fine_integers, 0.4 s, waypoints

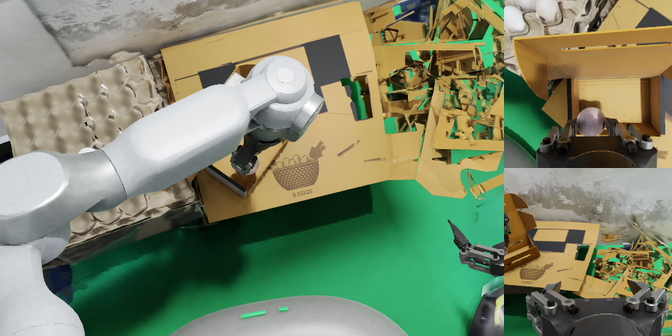R 298 -336 381, 78 21 -60, 25 -97 -1, 97. L 452 4 248, -6 16 -99, 73 -67 -15, 40. Camera 153 32 1382, 25 -3 -97, -12 -99 0
29788,-33572,38097,-26833,-3383,-13469,9660,45171,350,24828,-27257,-11833,-191,4025

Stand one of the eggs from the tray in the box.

29788,-33572,38097,-26833,-3383,-13469,9660,44891,541,21841,-27065,-11731,-31,3331
